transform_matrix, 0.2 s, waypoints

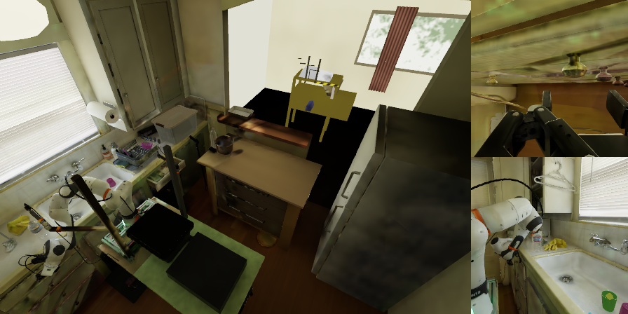R 219 643 43, 39 50 -78, 3 -85 -53, 62. Camera -1320 489 1755, 39 -66 -64, -86 -51 0
matrix: 0.922 0.029 0.385 0.219 -0.182 -0.848 0.499 0.643 0.341 -0.530 -0.777 0.043; gripper: 0.062

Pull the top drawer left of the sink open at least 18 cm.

matrix: 0.919 0.024 0.393 0.219 -0.189 -0.849 0.494 0.644 0.345 -0.528 -0.776 0.043
